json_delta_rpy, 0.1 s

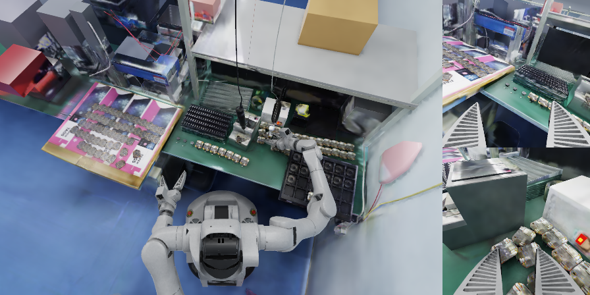R 661 -309 62, 57 48 -66, 64 -76 0, 62. L 359 260 177, 94 0 -35, 11 -95 29, 119. Camera -105 -6 1406, 46 0 -89, 0 -100 -1

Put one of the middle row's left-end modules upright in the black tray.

{"right": {"position": {"x": 14.2, "y": 7.8, "z": -3.7}, "rotation": {"roll": 0.1, "pitch": -0.1, "yaw": 0.2}}}
